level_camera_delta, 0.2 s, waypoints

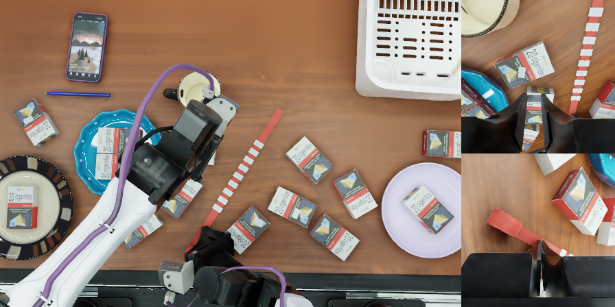R -76 825 -107, -64 67 38, -1 -50 86, 0. L -89 751 51, 17 94 28, 85 0 -52, 19. Camera 844, -2 100 8, 100 2 0

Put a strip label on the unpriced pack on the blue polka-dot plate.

R500500500500500500501 L457509487493502505487
